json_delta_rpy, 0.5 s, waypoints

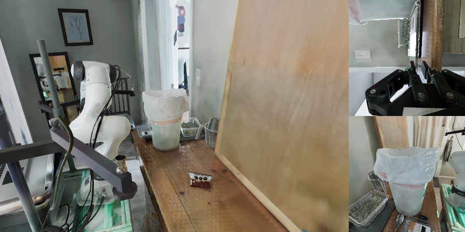R 158 442 30, 98 -20 -5, -5 1 -100, 19. Camera 77 -878 635, 26 89 -37, 96 -28 0

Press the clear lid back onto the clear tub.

{"arm": {"position": {"x": 18.7, "y": -1.1, "z": -0.9}, "rotation": {"roll": 0.2, "pitch": -0.5, "yaw": 0.9}, "grip": 0.23}}
